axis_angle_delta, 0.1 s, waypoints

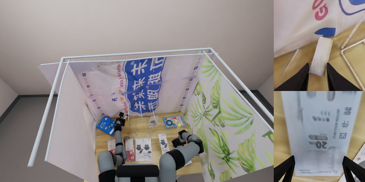R 329 -383 40, -1 2 -100, -33 94 2, 74. L 616 158 56, 71 -27 -65, -35 -94 0, 27. Camera -117 -12 1316, 68 0 -74, -2 -100 -3

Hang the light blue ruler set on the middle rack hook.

right position: 0.9 1.6 3.0; rotation: 0.07 -0.98 -0.20 5.6; gripper: 6.9
left position: -2.1 4.2 -0.3; rotation: 0.35 0.90 0.26 1.2; gripper: 2.1
